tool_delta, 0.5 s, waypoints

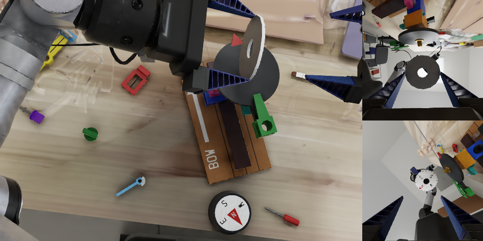R 277 582 208, -100 0 9, -6 77 -64, 102. L 165 597 209, 93 36 -9, 10 -1 100, 97. Camera 847, 12 98 16, 99 -12 0

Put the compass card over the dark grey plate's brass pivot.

R501500500500500500501 L476509527499490498459
